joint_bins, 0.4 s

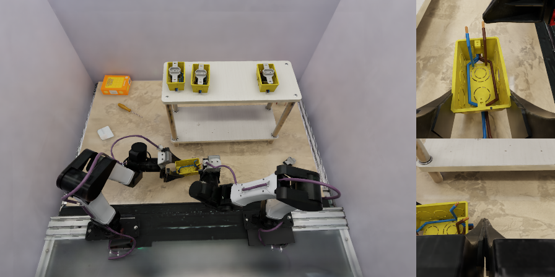R joints 77 82 28 13 70 42, 212 -71 104, 97 3 -24, 2 -100 -5, 0. L joints -26 99 22 53 60 20, 221 38 66, 3 -98 -20, -100 -4 2, 60. Camera -166 -26 983, 50 -6 -87, -7 -100 3

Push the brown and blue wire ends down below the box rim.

125 138 123 149 125 119 0 128 148 130 140 133 134 58
